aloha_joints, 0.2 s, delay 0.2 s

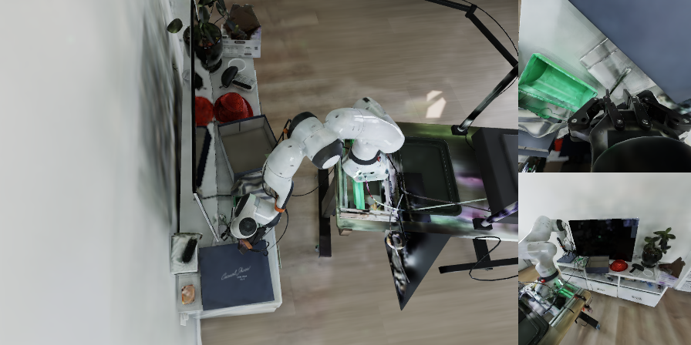R joints 32 55 2 -95 -49 148 116, 576 336 258, 30 -22 -93, 63 77 2, 36. Camera 410 802 1783, 3 -46 -89, -100 -8 1
[0.558, 0.956, 0.033, -1.656, -0.853, 2.587, 2.022, 0.41]

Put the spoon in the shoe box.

[0.555, 0.998, 0.036, -1.615, -0.854, 2.579, 1.983, 0.41]
